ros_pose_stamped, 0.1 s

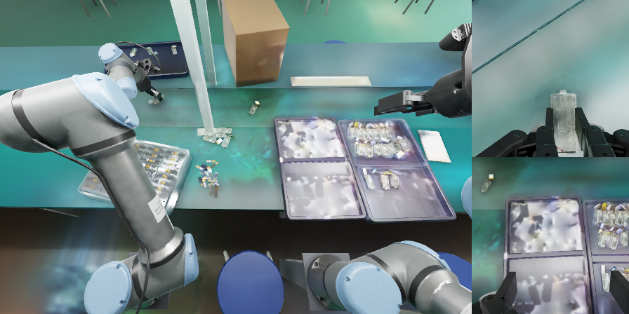R 369 -362 418, 46 0 -89, -1 -100 -1, 88. L 789 407 36, 24 -17 -96, -55 -83 1, 22. Camera 77 -2 766, 45 1 -89, 0 -100 -1
right_pose: {position: {x: 0.3687, y: -0.3619, z: 0.4180}, orientation: {x: -0.972, y: 0.005, z: -0.235, w: 0.003}}
right_gripper: {position: 0.0876}
left_pose: {position: {x: 0.7888, y: 0.4073, z: 0.0361}, orientation: {x: 0.947, y: -0.284, z: 0.141, w: 0.046}}
left_gripper: {position: 0.0224}

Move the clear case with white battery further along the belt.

left_pose: {position: {x: 0.7887, y: 0.4073, z: 0.0442}, orientation: {x: 0.947, y: -0.283, z: 0.142, w: 0.044}}
left_gripper: {position: 0.0000}
